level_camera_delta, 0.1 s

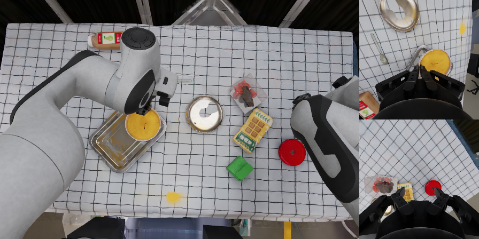R 397 758 132, 0 100 0, 69 0 -72, 85. L -103 785 180, -6 98 -21, -24 -22 -95, 5. Camera 911, 0 99 17, 100 0 0

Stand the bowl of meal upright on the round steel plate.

R500500500500500500500 L562472513497477499496
